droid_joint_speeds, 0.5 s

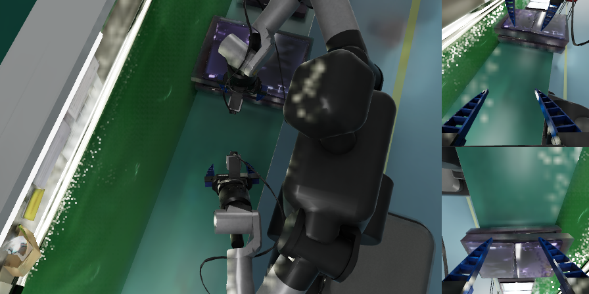R joints -71 -79 85 -121 107 -71 63, 291 -294 140, 0 -10 -99, 100 2 0, 101. L joints -19 49 -59 -126 -153 -36 -94, 254 -36 126, 29 -74 -61, -93 -36 -1, 102. Camera 128 462 1561, 11 -36 -93, -95 -30 0

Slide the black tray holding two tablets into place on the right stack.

done
